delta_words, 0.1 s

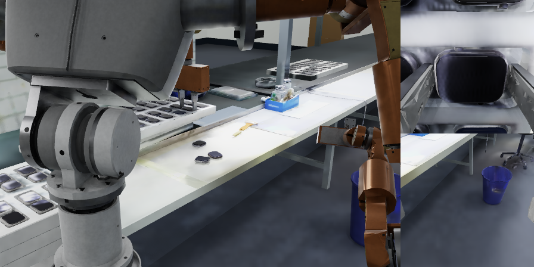R 406 400 1065, 24 37 90, 96 4 -27, 84. L -41 393 1366, 2 100 0, 78 -2 -62, 46. Camera 500, 0 34 94, 100 0 0

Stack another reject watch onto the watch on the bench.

R right 0 tipaway 0 L tipaway 0 close 13
